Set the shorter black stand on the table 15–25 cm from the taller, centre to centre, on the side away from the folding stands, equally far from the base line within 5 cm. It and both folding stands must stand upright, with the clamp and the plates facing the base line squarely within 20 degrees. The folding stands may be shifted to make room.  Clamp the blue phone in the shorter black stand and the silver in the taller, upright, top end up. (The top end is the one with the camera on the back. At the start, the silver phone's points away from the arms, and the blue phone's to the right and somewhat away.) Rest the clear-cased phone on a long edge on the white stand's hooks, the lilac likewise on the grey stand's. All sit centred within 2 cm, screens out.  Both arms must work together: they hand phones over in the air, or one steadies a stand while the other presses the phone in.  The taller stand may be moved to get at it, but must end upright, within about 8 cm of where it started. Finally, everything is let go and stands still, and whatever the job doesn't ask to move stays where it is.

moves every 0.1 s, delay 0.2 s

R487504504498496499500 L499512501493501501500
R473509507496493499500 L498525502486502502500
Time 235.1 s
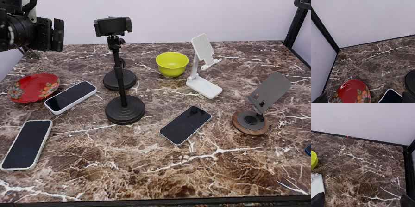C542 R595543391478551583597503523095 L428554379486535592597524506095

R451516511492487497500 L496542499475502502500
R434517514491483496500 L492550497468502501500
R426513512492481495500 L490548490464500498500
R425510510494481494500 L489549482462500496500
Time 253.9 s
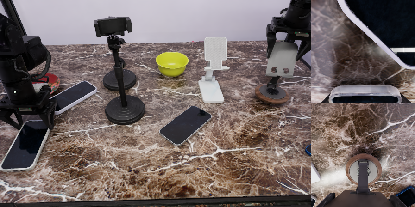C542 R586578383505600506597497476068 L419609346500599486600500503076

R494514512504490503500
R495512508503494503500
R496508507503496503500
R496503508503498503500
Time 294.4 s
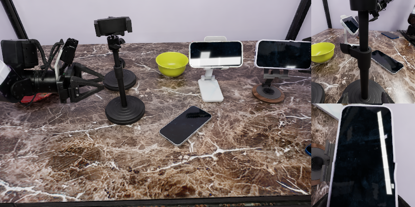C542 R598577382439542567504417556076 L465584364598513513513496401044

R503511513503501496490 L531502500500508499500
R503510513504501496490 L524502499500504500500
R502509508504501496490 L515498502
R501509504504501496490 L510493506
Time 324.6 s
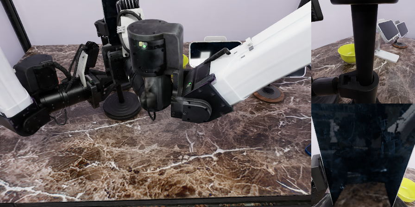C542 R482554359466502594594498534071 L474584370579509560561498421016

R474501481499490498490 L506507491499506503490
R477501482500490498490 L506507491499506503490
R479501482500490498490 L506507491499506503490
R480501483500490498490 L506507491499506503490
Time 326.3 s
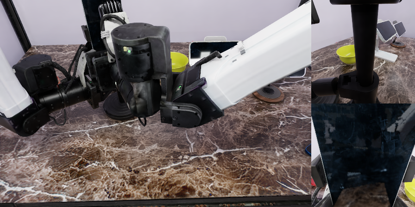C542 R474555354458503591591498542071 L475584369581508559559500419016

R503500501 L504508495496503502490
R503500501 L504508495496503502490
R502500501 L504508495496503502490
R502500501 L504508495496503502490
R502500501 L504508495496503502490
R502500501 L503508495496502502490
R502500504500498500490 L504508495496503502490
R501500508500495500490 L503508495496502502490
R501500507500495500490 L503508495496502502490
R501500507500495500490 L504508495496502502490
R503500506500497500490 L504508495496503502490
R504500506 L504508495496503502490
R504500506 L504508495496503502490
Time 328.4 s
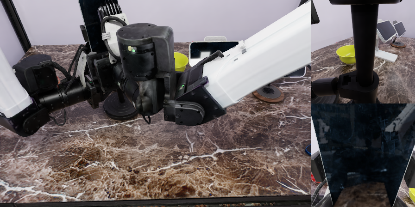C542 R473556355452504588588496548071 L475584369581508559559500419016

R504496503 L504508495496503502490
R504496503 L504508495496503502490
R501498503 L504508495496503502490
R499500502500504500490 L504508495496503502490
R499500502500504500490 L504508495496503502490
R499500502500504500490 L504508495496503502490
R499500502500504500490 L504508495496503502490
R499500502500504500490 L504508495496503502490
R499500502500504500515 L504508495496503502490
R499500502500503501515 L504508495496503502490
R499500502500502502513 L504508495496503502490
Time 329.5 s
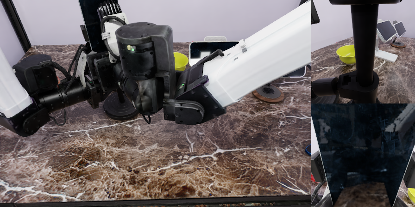C542 R473556355453505588588495547071 L475584369581508559559500419016

R502508503 L504508495496503502490
R503513503 L504508495496503502490
R503512503 L504508495496503502490
R503511503 L504508495496503502490
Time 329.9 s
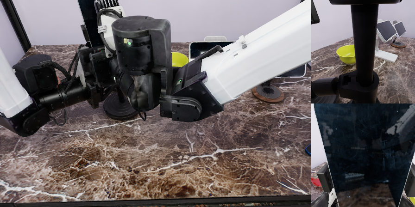C542 R472553355453503588588498547085 L475584369581508559559500419016

R503509502 L504508495496503502490
R503507502 L504508495496503502490
R503506502 L504508495496503502490
R502506502 L504508495496503502490
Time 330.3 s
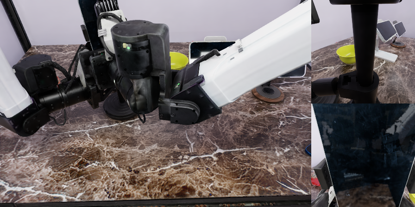C542 R472554355454503589589497546085 L475584369581508559559500419016

R502506501 L504508495496503502490
R502506500 L504508495496503502490
R502505500 L504508495496503502490
R501505500 L504508495496503502490
R501502500 L504508495496503502490
L504508495496503502490
L504508495496503502490
L504508495496503502490
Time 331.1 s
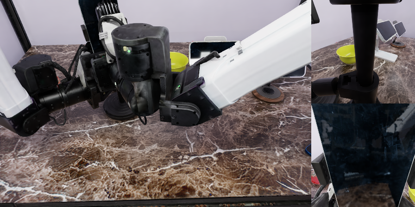C542 R472556355454504589589497546085 L475584369581508559559500419016

L504508495496503502490
L504508495496503502490
R505499489500500499510 L504508495496503502490
R510499479500500499510 L504508495496503502490
R528502475495503501507 L504508495496503502490
R543493474491507505500 L504508495496503502490
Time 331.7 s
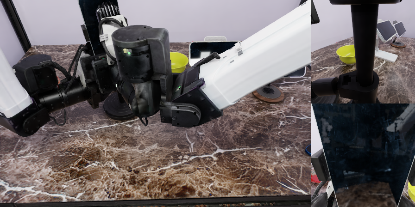C542 R473558354454506589589495546091 L475584369581508559559500419016

R564487488484513510500 L503505496496503502490
R577486505478519513500 L502503497496503502490
R586499511474523513500 L501500498496503502490
R591515514471526510500 L501498499497503502490
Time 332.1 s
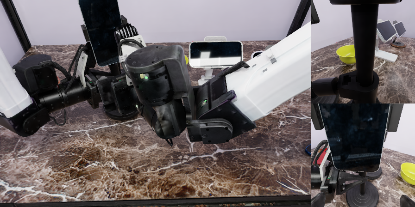C542 R484563346456516589589497545094 L475584369581509559559500419016

R595529510469527506500 L501498499497503501490
R596534503469527505500 L501497498498503500490
R596535494469526505500 L513495498499509500490
R596533489469527506500 L525493499499515500490
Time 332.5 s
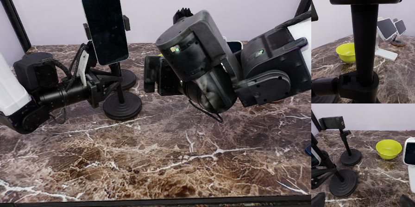C542 R508565350473537589596516522094 L475584369580511558559499419016

R594531483469528506500 L539494500499523500490
R593530479469528506500 L545496501499526500490
R592529473470529506500 L544499498499526499490
R591528469470530506500 L539501494499524499490
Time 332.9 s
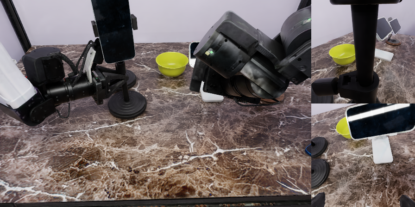C542 R535574349492562578597524492094 L480584371586513550550500414016

R587526464471531505500 L526501490498518499490
R584525460471531505500 L515501489498512499490
R581524455471531504500 L508501489498508500490
R579522452471531504500 L507501490498507500490
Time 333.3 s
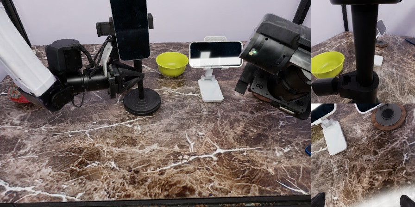C542 R561582343507581558587523457094 L490584374593512535535500406016

R572519451472529503500 L507501490498507500490
R565517450474527502500 L507500490499507499490
R548513457478520500500 L506500490499506499490
R535509464482515500500 L505500492498504499490
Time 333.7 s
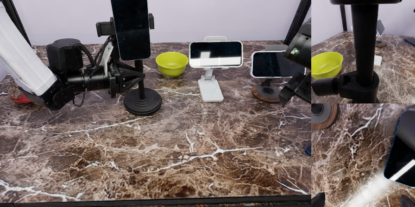C542 R584588333516593532567514427094 L490584373594512533533500406016

R520505475487508499500 L503501494498503500490
R512502483492503499500 L501501497
R508500488495500498500
R507499491497500498500
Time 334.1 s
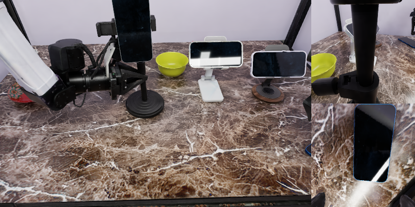C542 R593591325518597515553504415094 L492584371595512528529499404016

R507499493497500497500 L499500502
R507500493497500497500 L499500502
R506500494497500497500 L499500502
R505500496 L499500502
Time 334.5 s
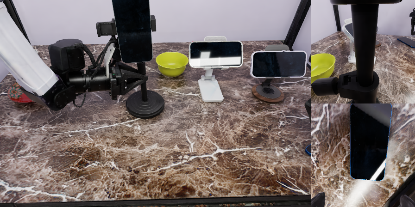C542 R594591324518597514553502415094 L492584371595512528528499404016

R503500498
R502500500
hold
hold
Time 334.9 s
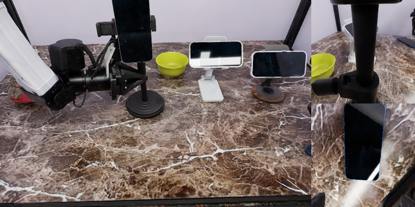C542 R595591322520597511553499415094 L492584371595512528528499404016

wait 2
R502508503 L499500501500499500514
R503516504 L499500501500499500513
R504526506 L499500501500499500512
R502531510503500501500 L500487503505499496500
R500531513504499502500 L491476501509496494510
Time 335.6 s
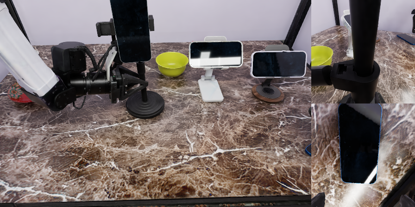C542 R597594322521597510552497415094 L492589370595518527528493404027

R499530514504499502500 L481474498509493494510
R496524515505499503500 L466475500509492495516
R495520515505499503500 L457469506511491495510
R494515513505499503500 L447469529513498496500
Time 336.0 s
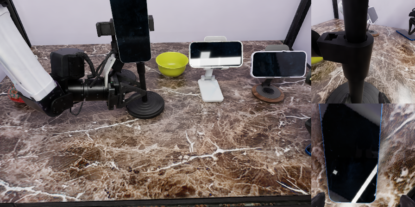C542 R599603321522597508551495414094 L489593366594521527529490405038

R494513512505499502500 L442474544514506497500
R494508510505499502500 L446481550514514499500
R495504509504499502500 L453488547512518500500
R495501508504499501500 L468499534508521502500
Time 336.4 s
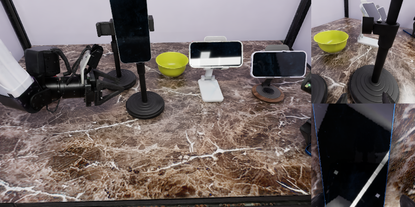C542 R599608323521597509551497414094 L472590374592520533535491407046

R496501506503499501500 L477510524504520503500
R497501505 L484511520503518502496
R497501505 L487510520503516502500
R497501504 L490509522503514501500
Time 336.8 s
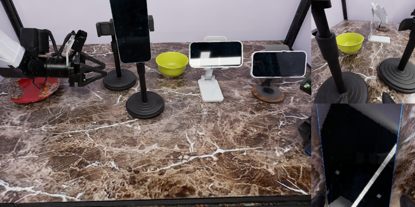C542 R598609324520597511551499414094 L460590389595521521521498402046

R498500503 L492508523502513501500
L494506519502511500500
L495504515502510500500
L495499505501507498500
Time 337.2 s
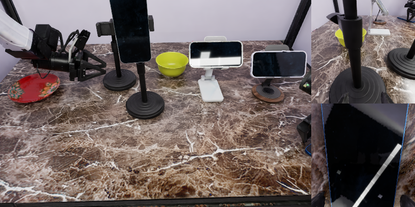C542 R598609325519597512551500414094 L458595398596525509509500400043

L495495501502504497500
L495491498502502496500
L495489502504501496500
L495489504504501496500
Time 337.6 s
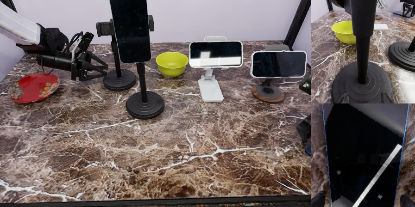C542 R598609325520597512552500414094 L458598400596528502502498400043

L495488505505500496500
L496489506505500496500
L497491506504500497500
L500493505504500498500
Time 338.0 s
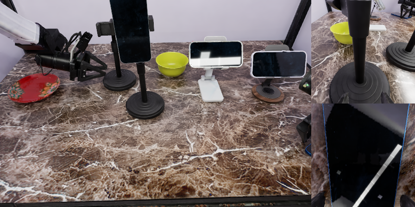C542 R598609325520597512552500414094 L457597400596526501502497400043

L501495504503500499500
L501498502
hold
hold
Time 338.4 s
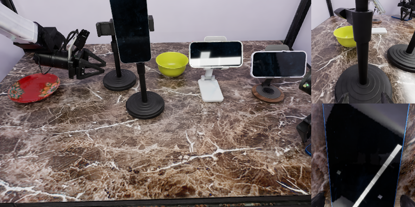C542 R598609325520597512552500414094 L457595401597524502502501400043

hold
hold
hold
R500500500500500500462 L510503500499505501500
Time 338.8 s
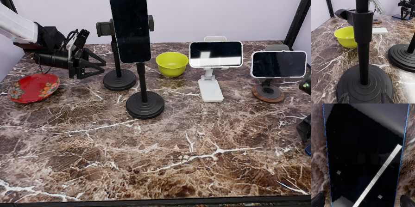C542 R598609325520597512552500414094 L457595401597524502502502400043

R500500500500500500462 L520506501499510501500
R500500500500500500475 L529509501499513501500
R500500500500500500484 L536517492497513501500
R500500500500500500485 L533519481493510501500
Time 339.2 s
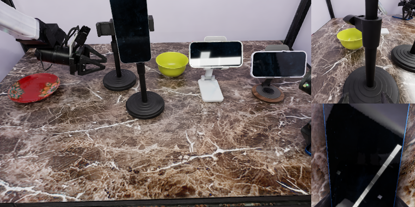C542 R598609325520597513552500415072 L458594405597524500499505400043

R500500500500500500485 L527516481493506501500
L515510489496503501500
L507509493497501501500
L502508495497500501500
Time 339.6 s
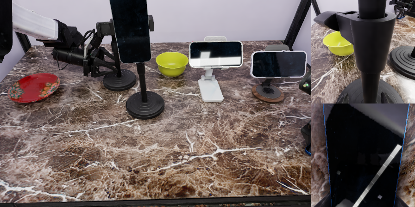C542 R598609325520597513552500415072 L469597403596524490488504401043

L500508495497500501500
L500507495497500501500
L500506495497501501500
L500506496
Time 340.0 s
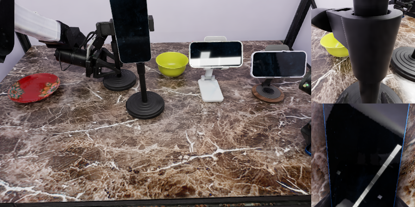C542 R598609325520597513552500415072 L470597402596524489488503401043

L500505496
L500505498
L500504499
L500503500
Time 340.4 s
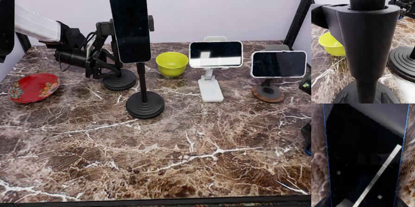C542 R598609325520597513552500415072 L470598402596524489488501401043

hold
L501498502
L501497503
L500499502
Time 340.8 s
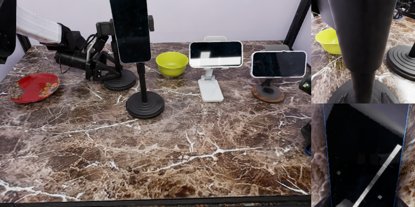C542 R598609325520597513552500415072 L469599401596524488487500401043

hold
hold
hold
hold
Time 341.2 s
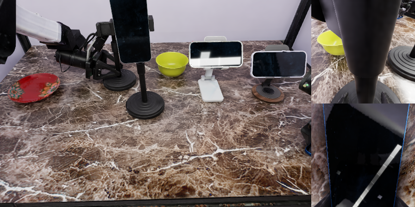C542 R598609325520597513552500415072 L470599401596524488487501401043

L500501500500499500460
L500501500500499500460
L500501499499499500473
L500501499500500500485
L500501499500500500485
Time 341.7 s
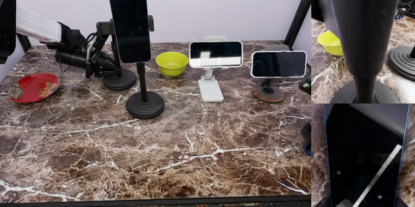C542 R598609325520597513552500415072 L470599402596524488488501401015

L499501499500500501485
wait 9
R499487500 L500490499
R499474500 L500479499
R484461510506493500490 L492479496501495504490
R469450521513486500490 L484478493501490506490
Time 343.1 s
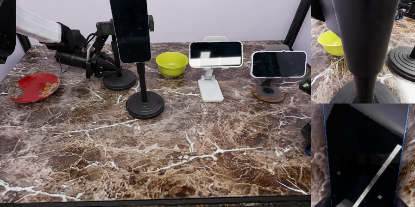C542 R598609324520597512552500415072 L470599401596524488488501401016

R450451531522479500490 L475484487502483508490
R443455534526478500490 L470490492503478508490
R438458534529479500490 L466494492505473507490
R431455539532480501490 L464495492506470505490
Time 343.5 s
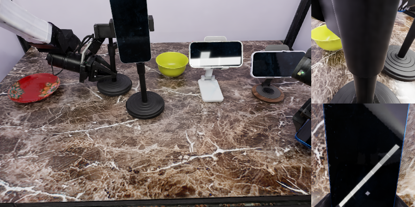C542 R587598329515595526567510427072 L466598392595530494494497400016

R424450539535480503490 L464494485505468503490
R418445538537480506490 L464491481505467501490
R416440532538481508490 L466487477504467498490
R415437528538481508490 L467482476505467496490
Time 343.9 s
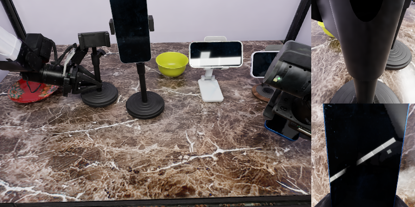C542 R567591334506586550585522452072 L456598380592534517518500402016

R414434521538481508490 L470477474505469493490
R414432516538482508490 L472471473507471490490
R414428510537483510490 L479475484508478490490
R414425505537484511490 L484479495510483490490
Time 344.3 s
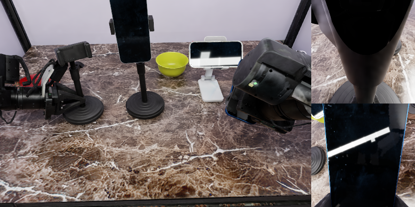C542 R543580337487568572592536482072 L447598363584535542545499411016

R414423499536485512490 L491485511511490492490
R415421494536486513490 L495491517511493494490
R412426495536489510490 L496495519509496495490
R411430498536491509490 L496500516506496496490
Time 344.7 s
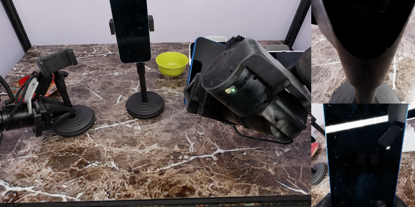C542 R518570334467545583591540514072 L443598355578530554557498418016

R409441508535495504490 L497500514504497497490
R411450515535497501490 L496499513502497498490
R417461526533501496490 L496499512501497498490
R424471534532504493490 L496499511501497499490
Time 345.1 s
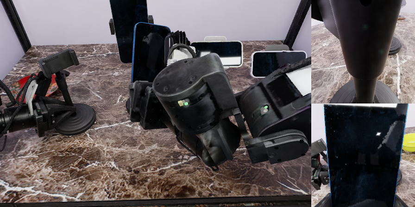C542 R491564332455521587588529538072 L444599356579525556558501418016

R439479541528507492490 L496502511501497499490
R452485546526509491490 L496505511501497499490
R470483539520508494490 L496505511
R479478530516506497490 L496505511
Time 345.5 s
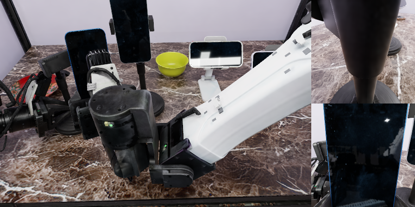C542 R466569338456503590590504544072 L444599356579524556558501418016

R489469517511503502490 L496505510
R493461510508501507490 L496505510
R496460507505500510490 L496505510
R497462506504500511490 L496505510
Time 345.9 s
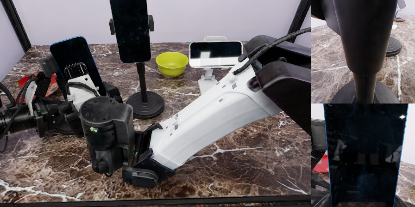C542 R460575346461496592591486538072 L444599357579523557558501419016

R497464506503500511490 L496505510
R496465506503499511490 L496505510
R497468506503499510490 L496505509
R499478505502499507490 L496505509
